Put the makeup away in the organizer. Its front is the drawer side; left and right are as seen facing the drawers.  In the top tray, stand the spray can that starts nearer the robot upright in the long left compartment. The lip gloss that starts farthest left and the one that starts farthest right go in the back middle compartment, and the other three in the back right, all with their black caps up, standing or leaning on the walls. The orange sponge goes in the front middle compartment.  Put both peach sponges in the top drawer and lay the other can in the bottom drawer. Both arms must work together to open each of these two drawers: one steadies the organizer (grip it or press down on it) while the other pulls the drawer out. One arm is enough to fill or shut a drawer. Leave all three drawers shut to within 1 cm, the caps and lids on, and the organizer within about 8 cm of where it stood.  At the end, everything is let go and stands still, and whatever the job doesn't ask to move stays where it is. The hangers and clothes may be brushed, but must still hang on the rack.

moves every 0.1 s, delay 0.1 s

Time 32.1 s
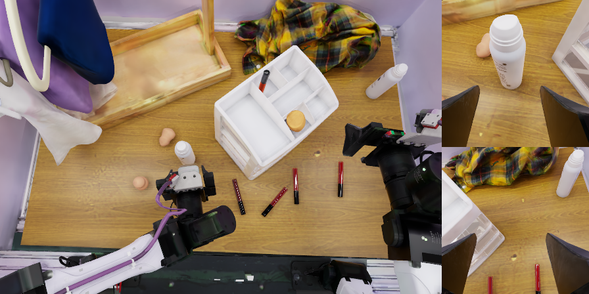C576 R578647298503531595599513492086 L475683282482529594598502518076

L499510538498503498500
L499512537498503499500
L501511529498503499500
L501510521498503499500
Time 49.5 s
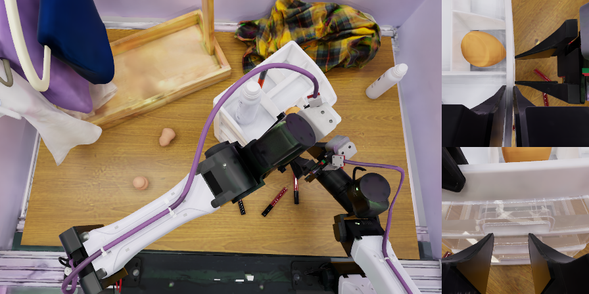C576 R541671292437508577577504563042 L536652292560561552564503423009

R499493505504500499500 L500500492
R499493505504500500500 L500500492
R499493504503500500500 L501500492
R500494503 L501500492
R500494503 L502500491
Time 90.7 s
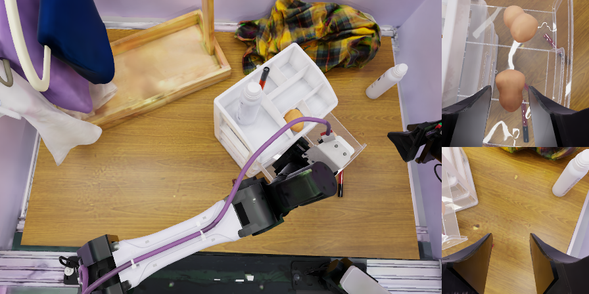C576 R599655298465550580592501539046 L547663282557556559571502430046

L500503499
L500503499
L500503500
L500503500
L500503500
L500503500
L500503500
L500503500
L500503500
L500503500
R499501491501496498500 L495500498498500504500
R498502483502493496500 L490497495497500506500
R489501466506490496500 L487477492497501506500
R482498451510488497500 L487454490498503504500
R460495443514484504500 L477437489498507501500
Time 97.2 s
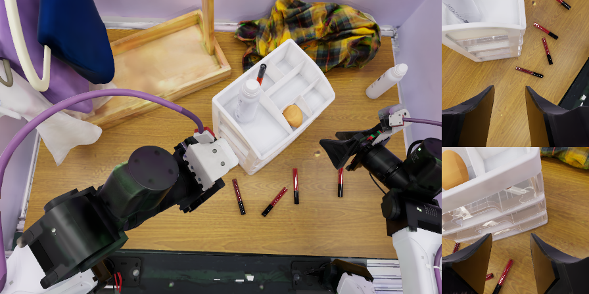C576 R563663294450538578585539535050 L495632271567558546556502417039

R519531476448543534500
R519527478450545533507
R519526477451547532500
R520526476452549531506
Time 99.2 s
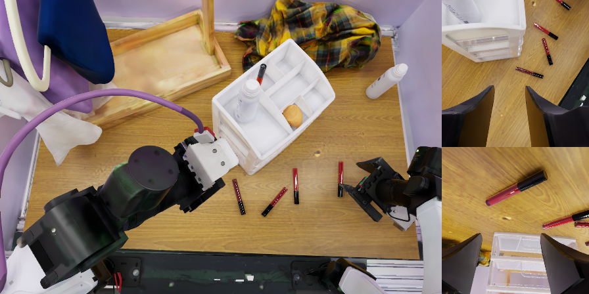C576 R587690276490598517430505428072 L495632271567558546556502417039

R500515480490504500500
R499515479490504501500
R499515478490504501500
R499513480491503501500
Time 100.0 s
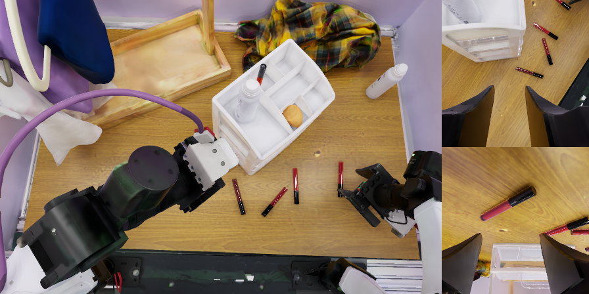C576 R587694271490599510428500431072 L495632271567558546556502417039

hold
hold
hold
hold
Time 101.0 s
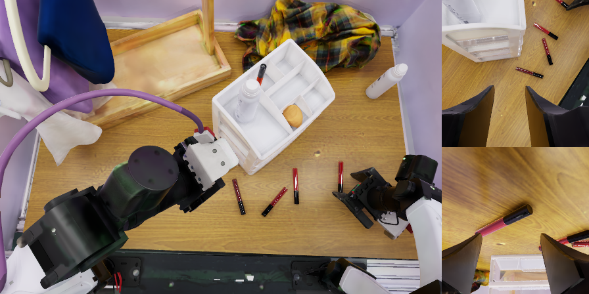C576 R586704269489599507426497432072 L495632271567558546556502417039

R500515510504499498500
R500510509503499498500
R500505508503499498500
R500503507503499499500
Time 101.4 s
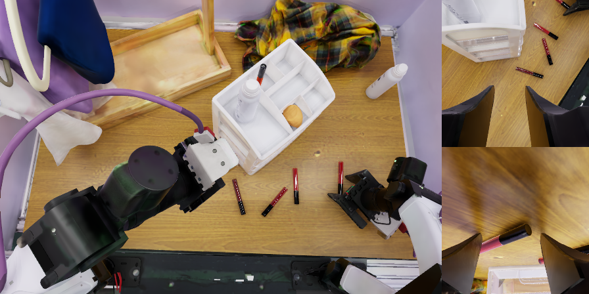C576 R586708270489599507426497432072 L495632271567558546556502417039

R499503506502499499500
R499503505
R499502505
R499502504
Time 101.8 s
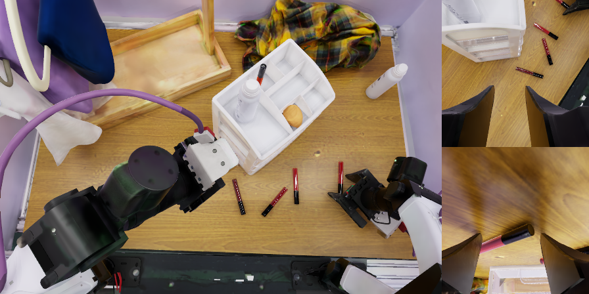C576 R586708271489599509426498433072 L495632271567558546556502417039

R498502504
R498502503
R498502503
R499502503
R499502502
R499502501
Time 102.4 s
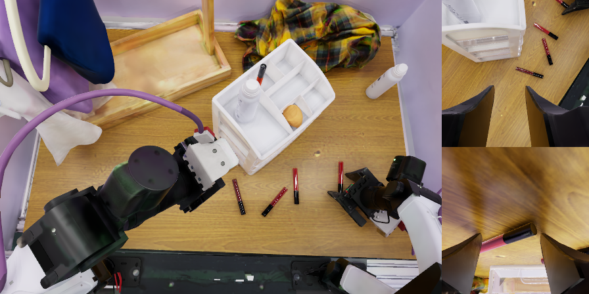C576 R586708272490599510427499432072 L495632271567558546556502417039

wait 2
R499502499
R499502498
R499502498
R500502498
R499502498
R499501498
R498500498
R496498498
R496498499500500500460
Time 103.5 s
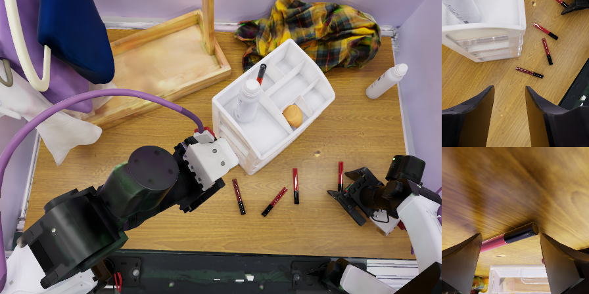C576 R586708272490599510427500432072 L495632271567558546556502417039

R497498498500500500460
R498498498500500500460
R501495497500500500466
R501495497499500499471
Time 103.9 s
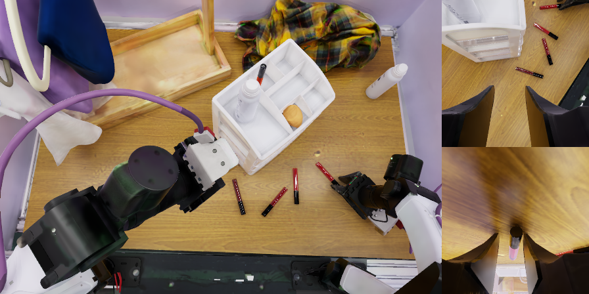C576 R585708272490599510427499432013 L495632271567558546556502417039

R501495497499500499487
R502495497500500499488
R502495497500500499488
R499489492497499500490
R496482486495498501490
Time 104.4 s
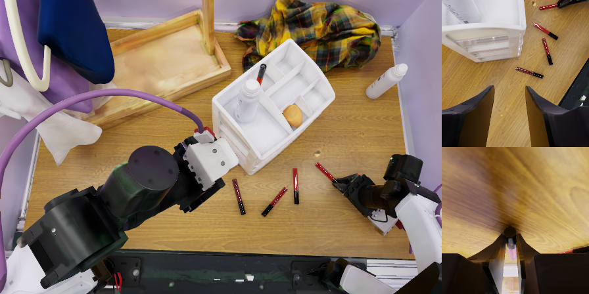C576 R584708272489599510427499432013 L495632271567558546556502417039

R496461495502488498490
R498442509510479494490
R495426526523465488490
R490423532530456484490
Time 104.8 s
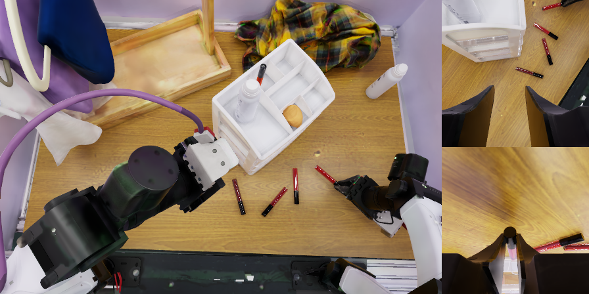C576 R584696273492599513437505423013 L495632271567558546556502417039

R482428527531450481490
R480431524532447479490
R479432523533447476490
R479430524535447473490
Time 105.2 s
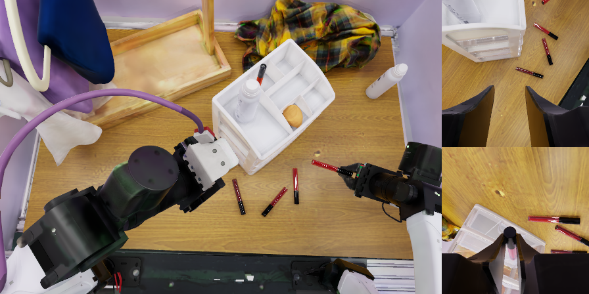C576 R577679279498593537482536408013 L495632271567558546556502417039

R478427525538448470490
R478424526541448469490
R478421525543450467490
R477418524545452465490
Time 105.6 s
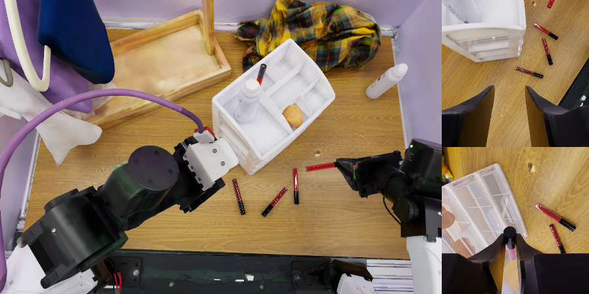C576 R569663283497579561537557427013 L495632271567558546556502417039

R475414522547453463490
R474411520548455463490
R473408519550457461490
R471406517552459461490
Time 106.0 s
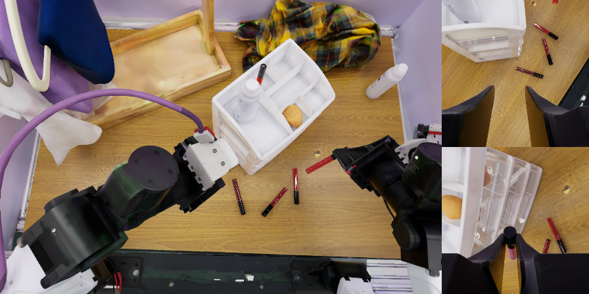C576 R561647285487558580579555473013 L495632271567558546556502417039

R467406515554460460490
R465405514556462460490
R461407514557464462490
R457408514558467465490
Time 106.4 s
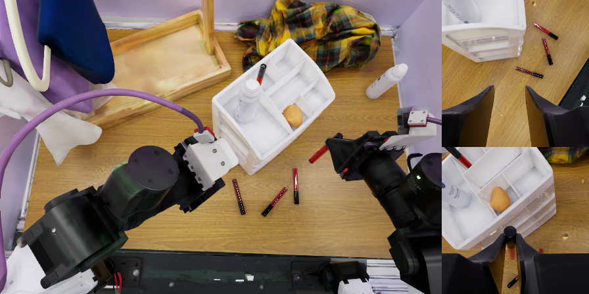C576 R550632288468534588594524525013 L495632271567558546556502417039

R455419518551473473490
R454429522545478480490
R464446523533485488490
R474459522523491494490
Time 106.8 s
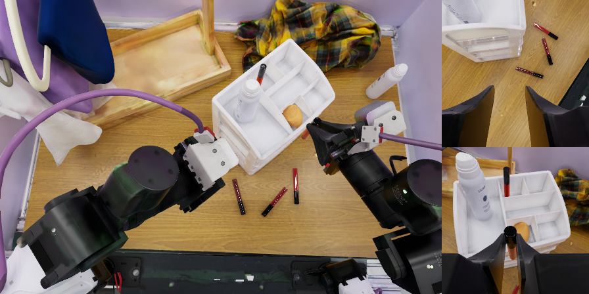C576 R535623293450517585585490552013 L495632271567558546556502417039

R488459513519495499490
R495454505518497502490
R499449501518498503490
R499450500517498504490
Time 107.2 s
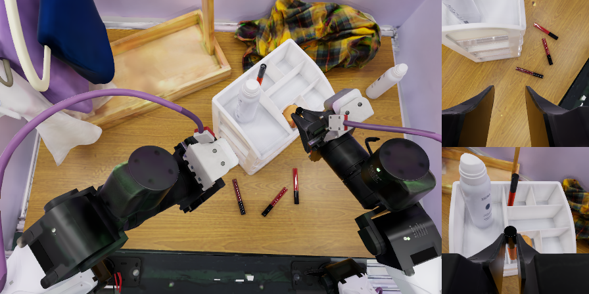C576 R533626297448519583582486555012 L495632271567558546556502417039

R499452499516498504490
R499454499516498504490
R500459499514499504490
R500469498511499503490
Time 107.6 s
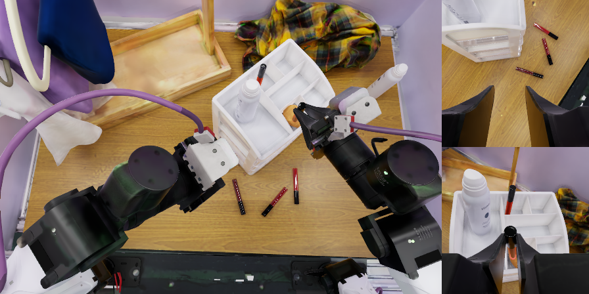C576 R533618297448511584583482554012 L495632271567558546556502417039

R500483498506499502490
R499495500
R499503501
R500506502
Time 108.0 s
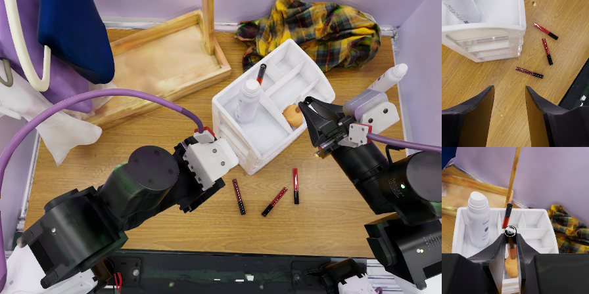C576 R532613297446503584582480553012 L495632271567558546556502417039

R500506502
R500506502
R500505502
R500505501
R501504500
R501503500
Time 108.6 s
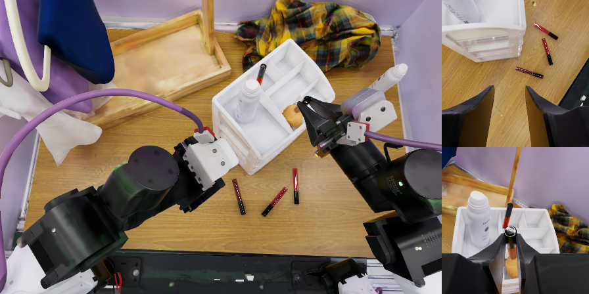C576 R532613297446504584582480553012 L495632271567558546556502417039

R501503500
R500502499
R500501504498501503490
R500499510497503506490
R499499523493506512490
R497496535491508517490
R497492548489511522490
R499491557488514524490
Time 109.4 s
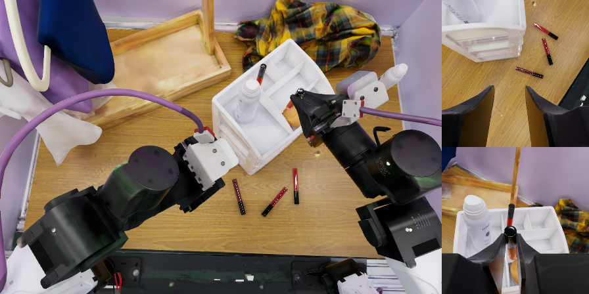C576 R530617305449509585585495552013 L495632271567558546556502417039

R499488558490514524490
R499486556493514523490
R500491543499511518490
R502494532503508514490
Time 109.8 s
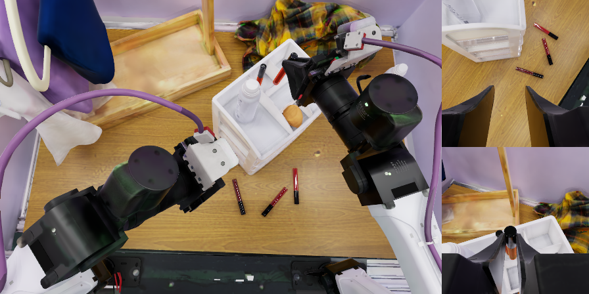C576 R528618323457510590590516541013 L495632271567558546556502417039

R504512518504506509490
R505529510504504506490
R506544505501504503490
R506543502499503502490
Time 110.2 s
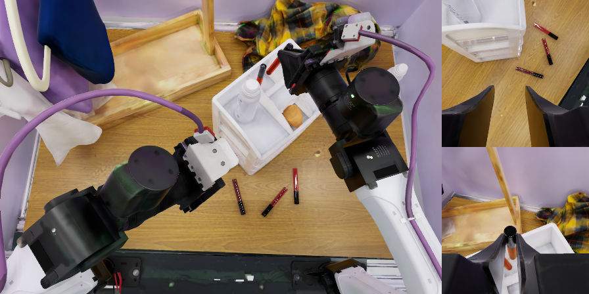C576 R527628326459509591590521538013 L495632271567558546556502417039

R506523501501503502490
R506511501503503502490
R506505501503503502490
R507503501502503502490
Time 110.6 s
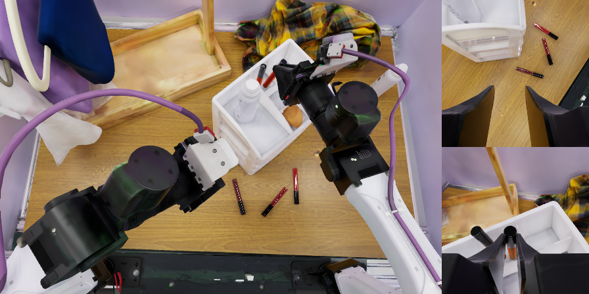C576 R527635326460510591590522538013 L495632271567558546556502417039

R506500501502503502514
R506498501502503502511
R506500501501502501510
R506501500
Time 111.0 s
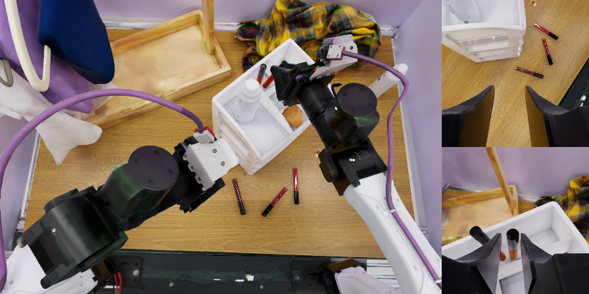C576 R527634326460509591590522538023 L495632271567558546556502417039

R506502500
R504501499
R502499499
R501497499
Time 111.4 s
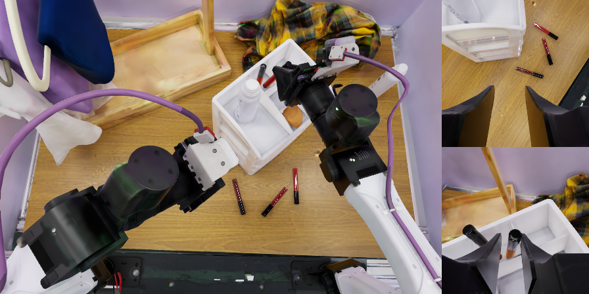C576 R529636327461509592591522536023 L495632271567558546556502417039

R500496499
R500497499
hold
hold
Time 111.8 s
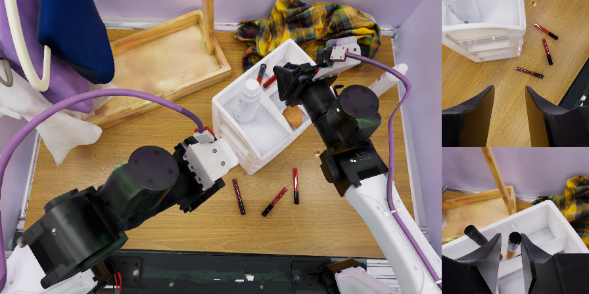C576 R529635326461508592590522536023 L495632271567558546556502417039

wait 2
R503502494498500499500
R505504487497500498500
R515504469496500489500
R523506454494499480500
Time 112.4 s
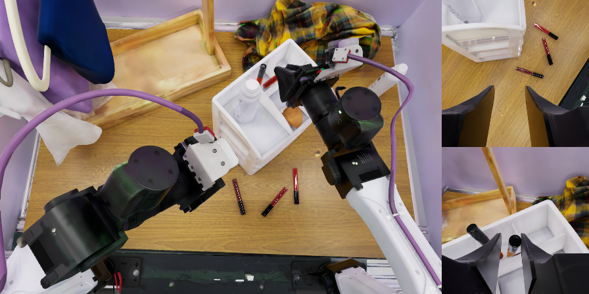C576 R530634324461509592591522536023 L495632271567558546556502417039

R530505435495496466500
R534506423497493455500
R532524417495488447505
R529543416491483441505
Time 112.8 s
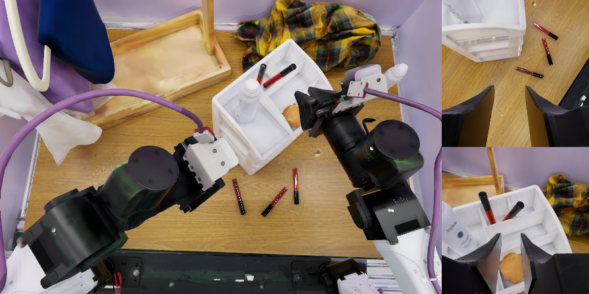C576 R540625302463514592592492538024 L495632271567558546556502417039

R521567423485477439507
R518583429480473438500
R514590436477469440505
R512592440476466442500
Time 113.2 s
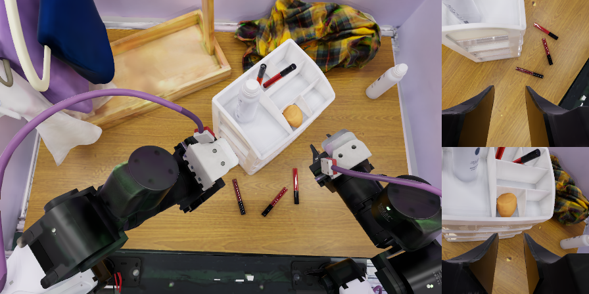C576 R545638280459542581568454557032 L495632271567558546556502417039

R509587444475462446500
R508581446475460449500
R504571451475458453500
R501567455475456455500
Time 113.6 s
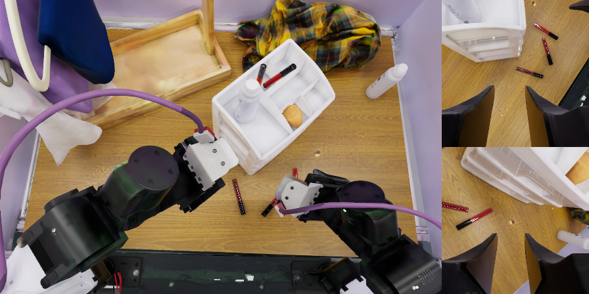C576 R545658266462574555519448583033 L495632271567558546556502417039

R495559461475454457500
R491553466477452459500
R480548472479451462500
R471543478482451466500
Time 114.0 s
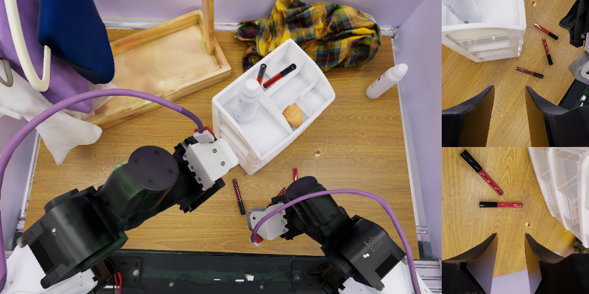C576 R540675258478595522464471588033 L495632271567558546556502417039

R469542482486459473500
R471543486489467479500
R486534488492479486500
R498528489493487489500
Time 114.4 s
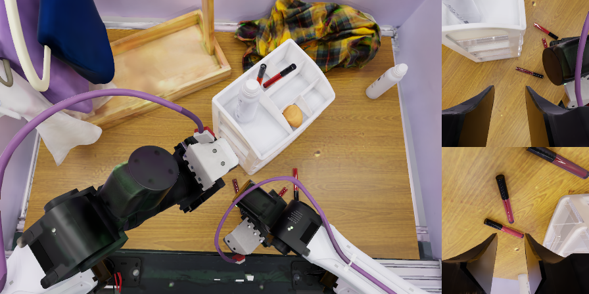C576 R530689254495600505431493572033 L495632271567558546556502417039

R507518490494492491500
R509512489495494492500
R508508490495495493500
R509508489495496493500
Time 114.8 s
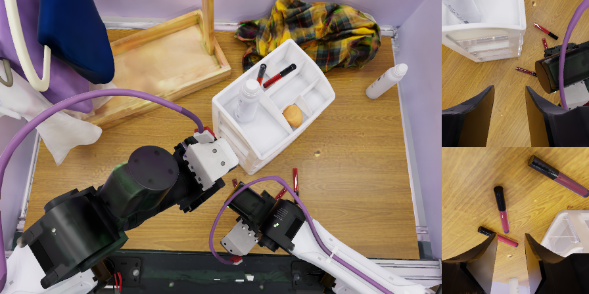C576 R530691255496600504428494569033 L495632271567558546556502417039

R509507489494496493500
R510507488494496493500
R509506489495497493500
R508504491496498495500
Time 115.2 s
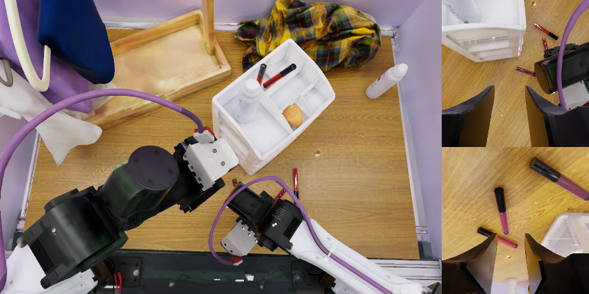C576 R530693254499600503427497568033 L495632271567558546556502417039

R507502493497499496500
R505501496
R503500499
hold
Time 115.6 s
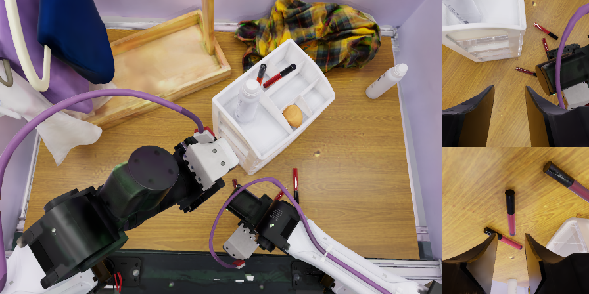C576 R532693252502600500426502567033 L495632271567558546556502417039

hold
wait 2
R494507505502500503500
R489515509504499505500
R493528508503499504500
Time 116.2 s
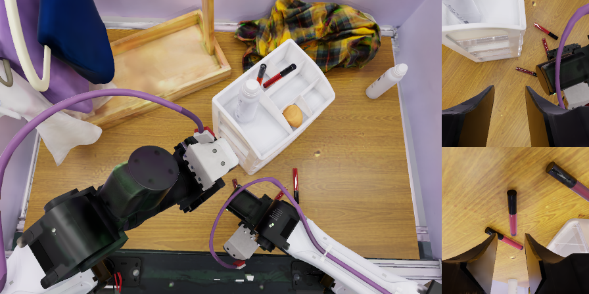C576 R532695252502600500425502567033 L495632271567558546556502417039

R497536506502499503500
R498533505501500502500
R496526506502500503500
R493515508503501504500
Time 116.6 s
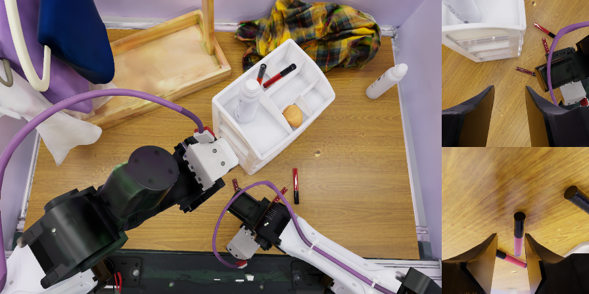C576 R534705251505600498424505565033 L495632271567558546556502417039

R494510507502501504500
R496506505502501503500
R496503505
R496503505
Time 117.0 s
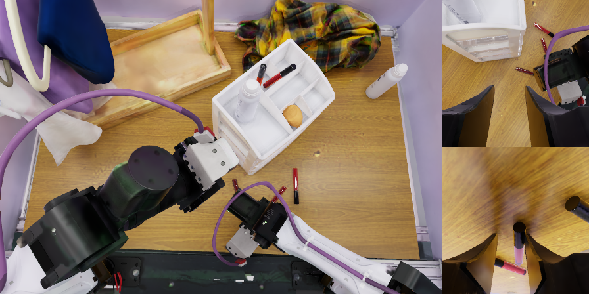C576 R534707251504600499424504565033 L495632271567558546556502417039

R497503504
R497503504
R497503504
R497503504
R497503504
R497503504
R497503504
R497503504
R497503504
R497503504
R497500504
R497497504
R497497504501501502466
R496497505501501502466
R496497505501501502479
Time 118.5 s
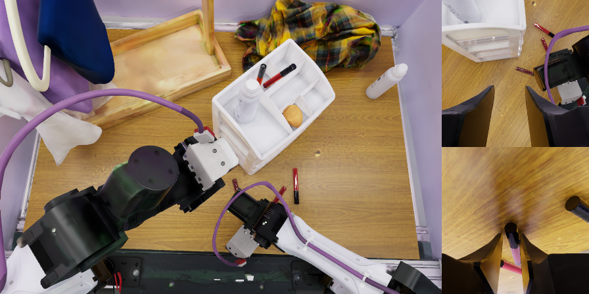C576 R534707251504600499424504565013 L495632271567558546556502417039

R496497505501501502488
R496497505501501502488
R496497505501501502488
R501489501500501500490
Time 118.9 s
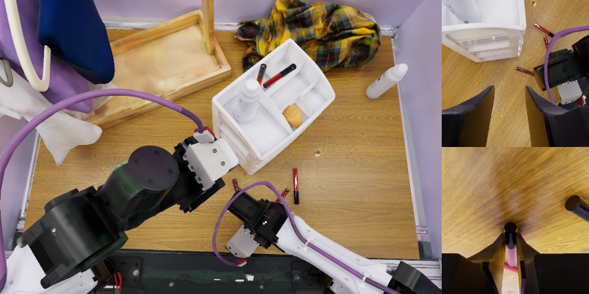C576 R534707251504600499424504565013 L495632271567558546556502417039

R506482496498502498490
R505461501500510503490
R503443506502518509490
R505428520508533521490
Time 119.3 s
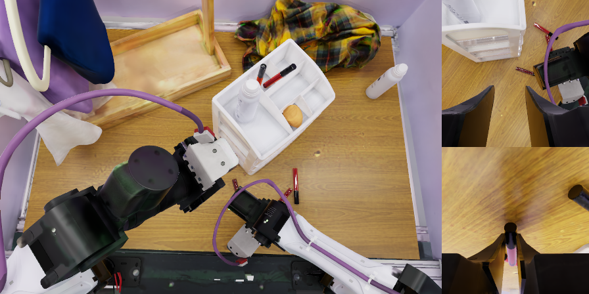C576 R535700252503600499428503569013 L495632271567558546556502417039

R510422528511544528490
R515424533512550533490
R512426536512551536490
R506424539513549540490
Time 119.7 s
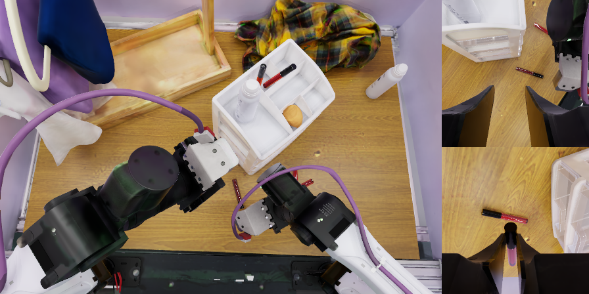C576 R540677263478596520470474592013 L495632271567558546556502417039

R501419543515547543490
R498411547517544547490
R497403550520541549490
R497398552520537552490
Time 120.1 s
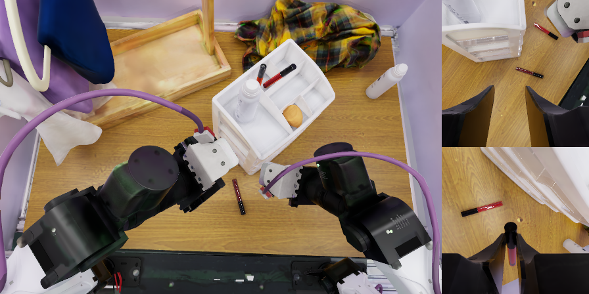C576 R545655276462579549527459587013 L495632271567558546556502417039

R497395553520533554490
R495392556518529558490
R493391559517525562490
R493403570511520564490
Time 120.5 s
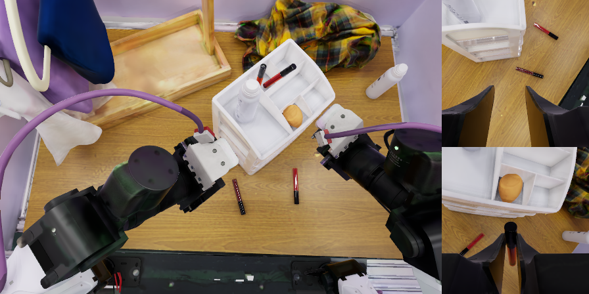C576 R548629291456549575573471562013 L495632271567558546556502417039

R495414577507516565490
R495441580503510553490
R494460577503506541490
R486471554504501526490
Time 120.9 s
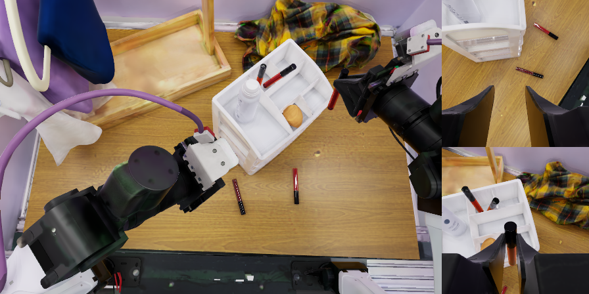C576 R551619316454529584589514544013 L495632271567558546556502417039

R483471535507499517490
R485465516511498510490
R489461506513498506490
R490463503513497504490
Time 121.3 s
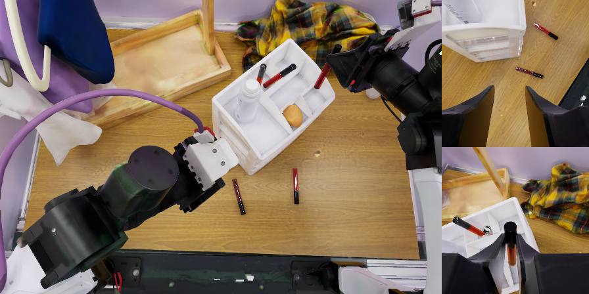C576 R550620325453526584588526541013 L495632271567558546556502417039

R491466502512497504490
R491468502511497503490
R491469502511498503490
R492472502510498502490
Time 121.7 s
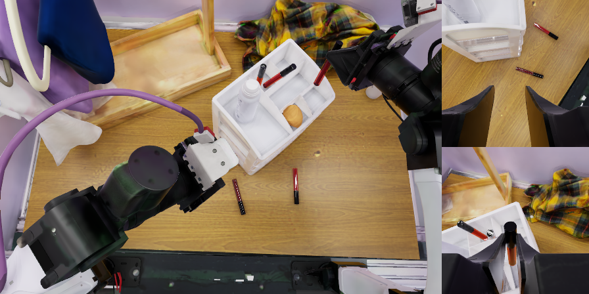C576 R549617325452523585587526542013 L495632271567558546556502417039

R494479501508498502490
R497487500505499501490
R500492500503500500490
R501496499
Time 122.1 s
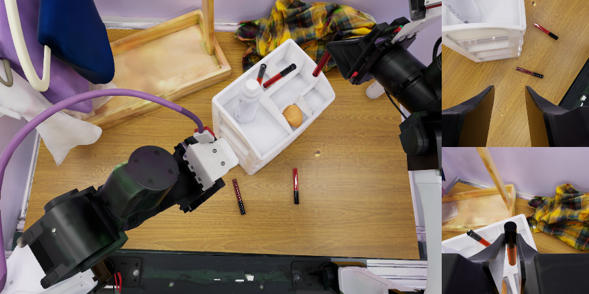C576 R548613326450517585586524546013 L495632271567558546556502417039

R501498498
hold
hold
hold
